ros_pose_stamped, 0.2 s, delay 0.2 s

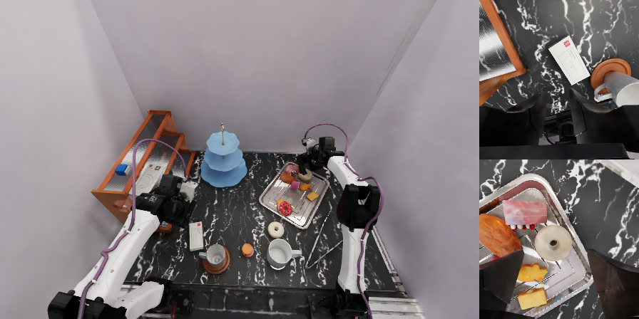R 591 -300 81, 61 18 -77, 43 -89 13, 91. L 233 264 154, 39 -12 -91, -30 -95 0, 33. Camera -77 50 847, 68 1 -74, 4 -100 2
right_pose: {position: {x: 0.5908, y: -0.3002, z: 0.0813}, orientation: {x: -0.912, y: -0.229, z: -0.339, w: 0.016}}
right_gripper: {position: 0.0908}
left_pose: {position: {x: 0.2331, y: 0.2636, z: 0.1538}, orientation: {x: 0.966, y: -0.150, z: 0.208, w: 0.031}}
left_gripper: {position: 0.0335}

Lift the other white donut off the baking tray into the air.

right_pose: {position: {x: 0.5955, y: -0.3021, z: 0.0618}, orientation: {x: -0.907, y: -0.230, z: -0.353, w: 0.010}}
right_gripper: {position: 0.0909}
left_pose: {position: {x: 0.2331, y: 0.2636, z: 0.1539}, orientation: {x: 0.966, y: -0.150, z: 0.209, w: 0.031}}
left_gripper: {position: 0.0339}
